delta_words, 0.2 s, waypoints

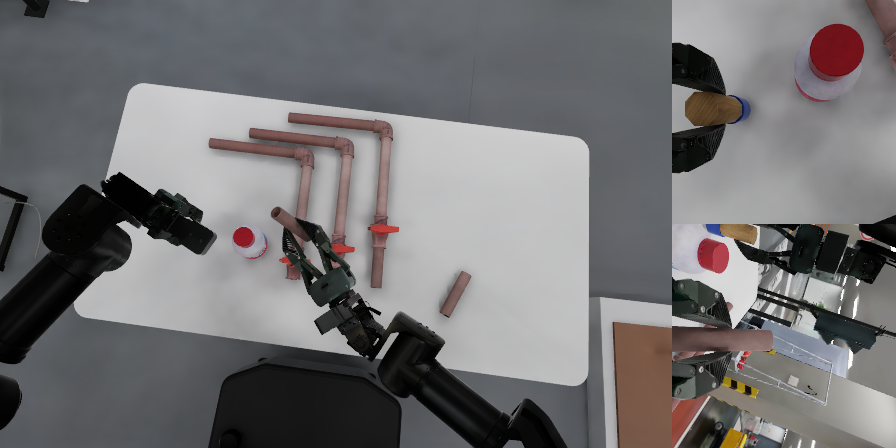R -83 786 162, -55 -3 83, 79 -33 52, 25. L -325 893 178, 1 100 0, -54 1 -84, 32. Camera 964, 0 98 21, 100 0 0

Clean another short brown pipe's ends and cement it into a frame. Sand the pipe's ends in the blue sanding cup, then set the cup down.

R right 0 close 25 L left 1 down 5 away 1 tipaway 0 close 32
